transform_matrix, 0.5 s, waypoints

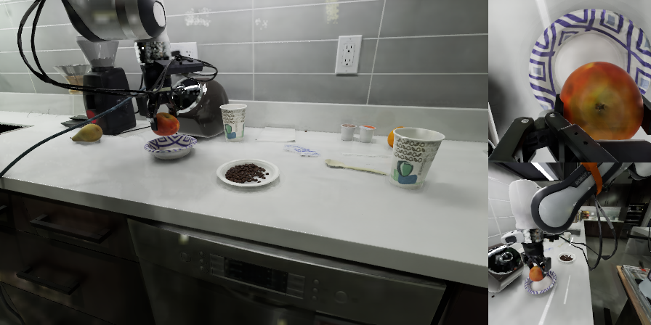R 596 167 87, 0 1 -100, -99 13 0, 70. Camera 54 -340 275, 83 39 -41, 42 -91 -3
matrix: -0.127 -0.992 0.001 0.596 -0.992 0.127 0.006 0.167 -0.006 0.000 -1.000 0.087; gripper: 0.070

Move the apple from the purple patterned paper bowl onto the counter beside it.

matrix: -0.125 -0.992 0.000 0.505 -0.992 0.125 0.006 0.053 -0.006 0.001 -1.000 0.081; gripper: 0.029
